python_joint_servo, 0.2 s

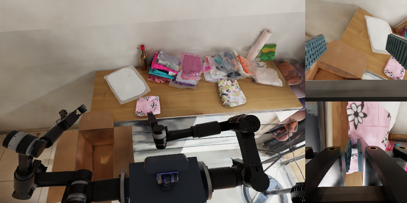R joints 24 95 -90 60 85 -1, 446 42 344, 80 13 -59, 58 9 81, 9. L joints -71 7 -113 79 -107 119, 380 419 583, 77 -1 -63, 31 -87 38, 84. Camera -86 49 1345, 54 -3 -84, -9 -100 -2
right.servo_j([0.411, 1.660, -1.569, 1.039, 1.489, -0.011])
right.gripper.move(0.009)
left.servo_j([-1.237, 0.115, -1.974, 1.386, -1.873, 2.079])
left.gripper.move(0.084)

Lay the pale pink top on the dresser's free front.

right.servo_j([0.410, 1.656, -1.576, 1.038, 1.488, -0.010])
right.gripper.move(0.000)
